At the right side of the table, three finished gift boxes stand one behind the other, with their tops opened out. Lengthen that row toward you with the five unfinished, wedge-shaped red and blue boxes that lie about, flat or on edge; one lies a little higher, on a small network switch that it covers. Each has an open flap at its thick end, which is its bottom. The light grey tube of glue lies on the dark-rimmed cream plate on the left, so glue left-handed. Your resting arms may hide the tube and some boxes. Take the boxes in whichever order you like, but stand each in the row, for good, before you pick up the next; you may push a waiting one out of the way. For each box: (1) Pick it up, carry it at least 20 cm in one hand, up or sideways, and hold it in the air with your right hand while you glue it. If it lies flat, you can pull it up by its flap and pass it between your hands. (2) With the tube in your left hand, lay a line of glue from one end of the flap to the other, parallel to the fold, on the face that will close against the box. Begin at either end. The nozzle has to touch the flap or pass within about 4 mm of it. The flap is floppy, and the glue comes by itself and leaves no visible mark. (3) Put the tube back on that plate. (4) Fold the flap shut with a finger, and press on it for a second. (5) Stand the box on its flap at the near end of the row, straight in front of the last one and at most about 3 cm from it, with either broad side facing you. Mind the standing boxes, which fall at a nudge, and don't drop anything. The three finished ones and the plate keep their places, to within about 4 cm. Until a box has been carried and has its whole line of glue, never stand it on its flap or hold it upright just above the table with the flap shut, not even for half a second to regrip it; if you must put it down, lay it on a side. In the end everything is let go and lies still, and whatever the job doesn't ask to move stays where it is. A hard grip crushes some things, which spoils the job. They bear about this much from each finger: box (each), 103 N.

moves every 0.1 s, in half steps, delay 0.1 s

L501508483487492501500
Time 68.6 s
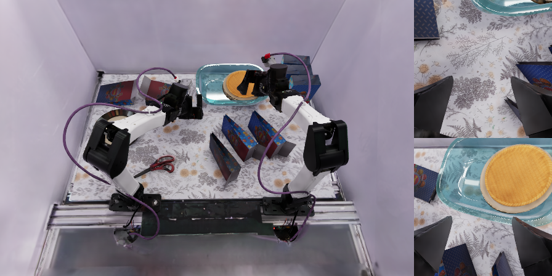C561 R546690421461546580591532526091 L488708400535568564594473478091

L502514466475484501500
L519504446465476505495
L538486436464472506495
L537476449470474504500
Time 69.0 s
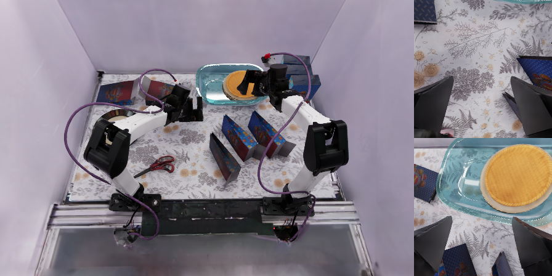C561 R546690421461546580591532526091 L491709394531576558595471487087

L533478442469472507500
L524486436463468513500
L518492445469470514500
L528488436467472515495
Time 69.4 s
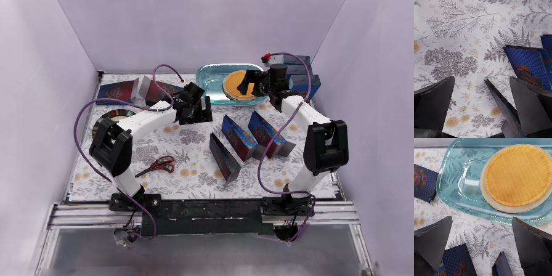C561 R546690421461546580591532526091 L498705387525582551596472499087

L524488429463470516495
L515488444467472515500
L521486438466472514500
L520486429463468516500
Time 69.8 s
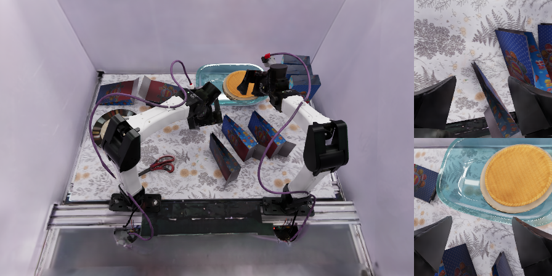C561 R546690421461546580591532526091 L505702379518590540596475511083

L514488442469474514500
L518486435466474514500
L514488428461470512500
L509488443467476511500
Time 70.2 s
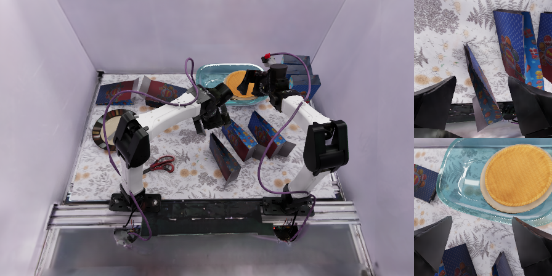C561 R546690421461546580591532526091 L511700372510595528595482527083

L513490438465476508500
L511490434465476508500
L511488442466478507500
L511494446469480507500
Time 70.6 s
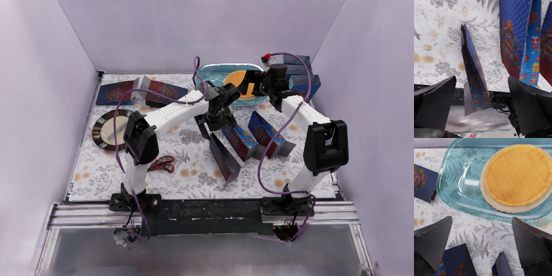C561 R546690421461546580591532526091 L516699367508598518592485537083

L505502447470482509500
L503504451472484508500
L499502461478488506500
L494504468484492508500
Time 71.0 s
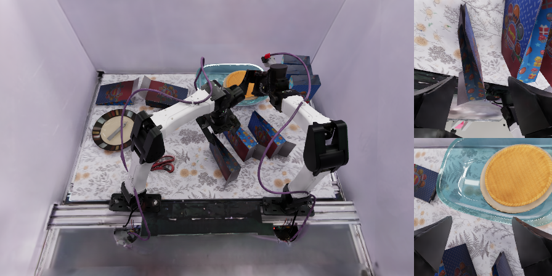C561 R546690421461546580591532526091 L519699361507600507588491546083

L488506472486494508500
L486510473487496510500
L484516474487498510500
L482520471487498513500
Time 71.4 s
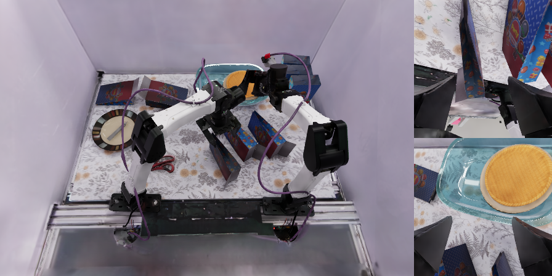C561 R546690421461546580591532526091 L519699360507600505587491548083

L480522472487498513500
L483518476488498512500
L484514477488500512500
L483512480490500511500
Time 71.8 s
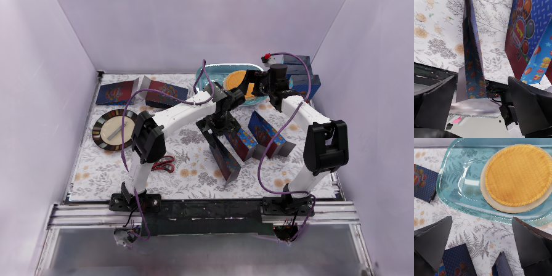C561 R546690421461546580591532526091 L518701359505600504587493549083

L484510482490500511500
L487508482491500508500
L489504486494500506500
L492502491
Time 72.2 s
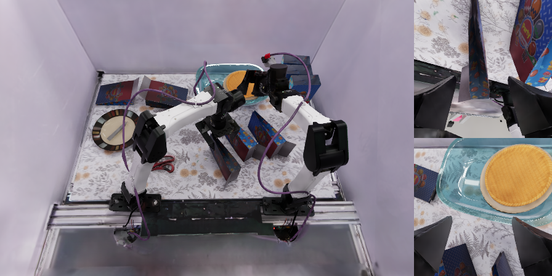C561 R546690421461546580591532526091 L517702357502600500587498549083

L495500496
hold
hold
hold
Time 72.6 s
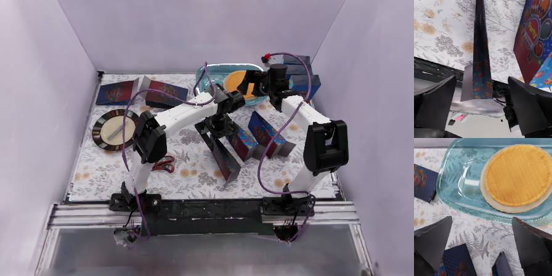C561 R546690421461546580591532526091 L516703356501600499587500549082

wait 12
L509516506502500496500
L516536514505500492500
L513560513505500492500
L511570514505500492500
L513548513506500491500
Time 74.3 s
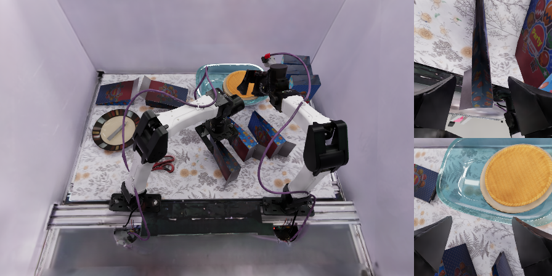C561 R546690421461546580591532526091 L516711356499600498587501549083

L515536512506500491500
L515528512506500491500
L508532509503500493500
L504530507
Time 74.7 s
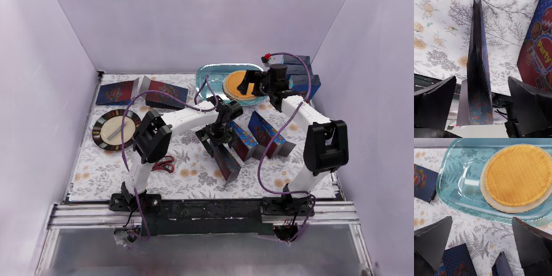C561 R546690421461546580591532526091 L517718357501600499587500549083

L507518507
L504516507
L503514505501500497500
L499518503
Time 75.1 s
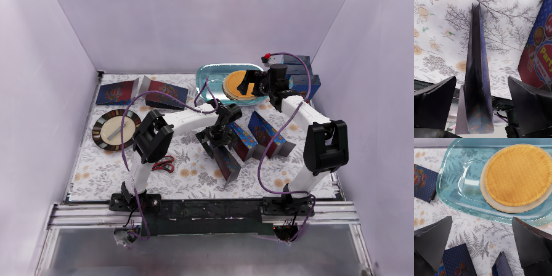C561 R546690421461546580591532526091 L517721357502600500587499549083

L499518503
L497520502500500500500
L496522500
L497516502
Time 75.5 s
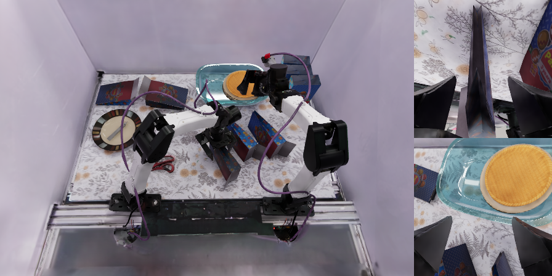C561 R546690421461546580591532526091 L516723356501600500587499549083

L499510503
L500506504
L500504504
L500504504
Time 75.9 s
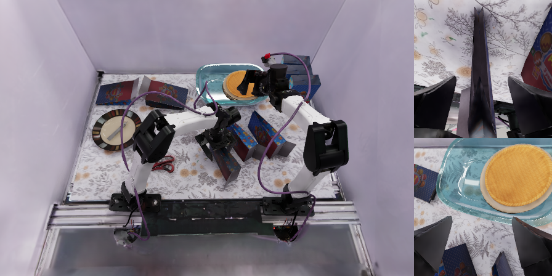C561 R546690421461546580591532526091 L516724356502600500587499549083

L499504503
L499504503498500501460
L498504501498500501460
L498502501498500501460
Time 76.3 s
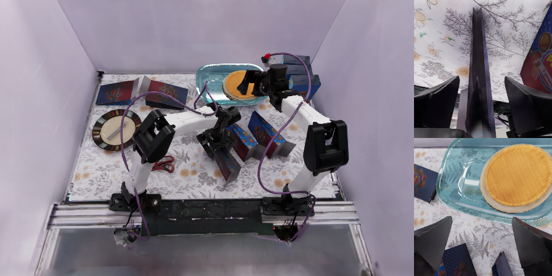C561 R546690421461546580591532526091 L517724357502600500587498549044

L498502501498500501460
L498502501498500501460
L498502501498500501471
L498502501499500503472
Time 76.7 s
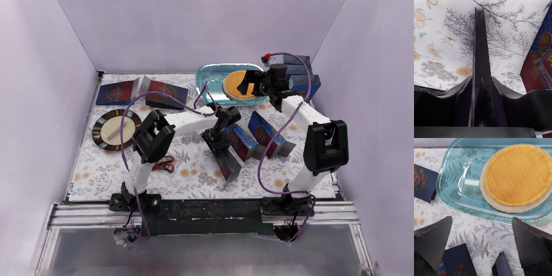C561 R546690421461546580591532526091 L517724357502600500587498549029

L498502501499500503472
hold
hold
hold
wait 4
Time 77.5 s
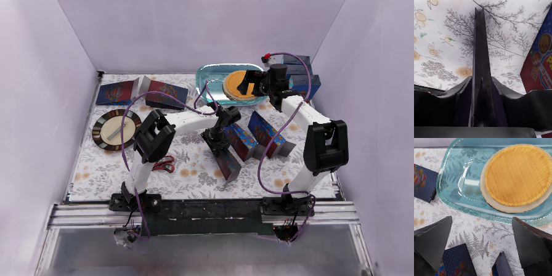C561 R546690421461546580591532526091 L517724357501600499587499549029

L493482493497500502490
L484460486494502506490
L492434498498506501490
L506414513506510494490
L510420517510510489490
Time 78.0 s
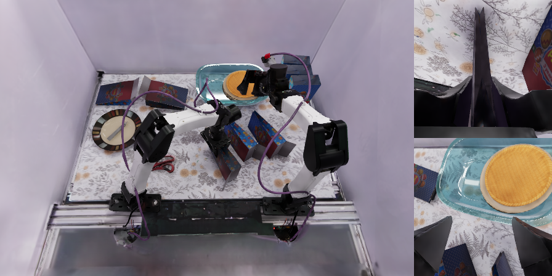C561 R546690421461546580591532526091 L516719357500600498588501547029

L474444518514516492490
L436468514517522497490
L427476512518522498490
L432462516528528497490
